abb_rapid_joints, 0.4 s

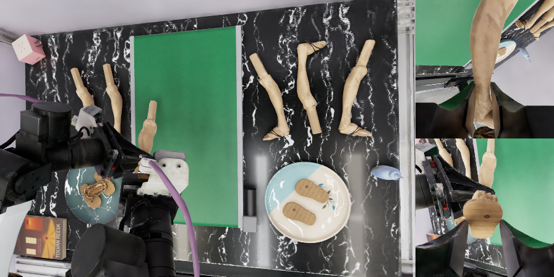R joints 40 103 106 -47 10 54, 370 9 272, 65 33 -68, -12 -85 -52, 42. L joints -19 127 127 -75 29 -68, 404 51 194, 6 -53 -84, 69 -59 42, 20. Camera 453 -198 705, -1 20 -98, -1 -98 -20
T_ROB_R: MoveAbsJ [40.0,103.5,106.1,-47.0,9.7,54.5], vmax, fine, tool0;
T_ROB_R: g_MoveTo 42.1;
T_ROB_L: MoveAbsJ [-19.3,126.9,126.6,-74.8,29.4,-67.6], vmax, fine, tool0;
T_ROB_L: g_MoveTo 20.0;

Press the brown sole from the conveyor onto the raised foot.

T_ROB_R: MoveAbsJ [39.6,106.6,106.5,-45.2,9.8,54.4], vmax, fine, tool0;
T_ROB_R: g_MoveTo 0.0;
T_ROB_L: MoveAbsJ [-19.1,126.9,126.6,-74.7,29.4,-67.7], vmax, fine, tool0;
T_ROB_L: g_MoveTo 0.0;
